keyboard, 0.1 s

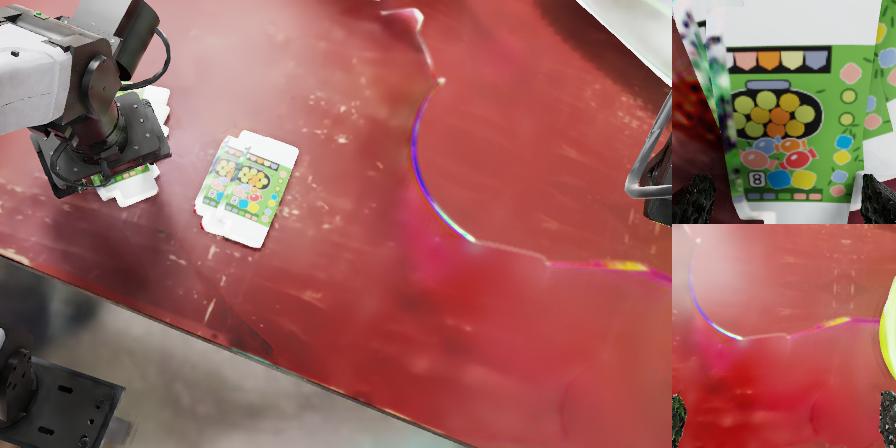R 334 394 184, 14 88 45, 96 -1 -28, 94. L -138 684 308, 1 99 12, 90 -6 43, 72. Camera 705, 14 93 35, 99 -15 0

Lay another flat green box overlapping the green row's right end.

-
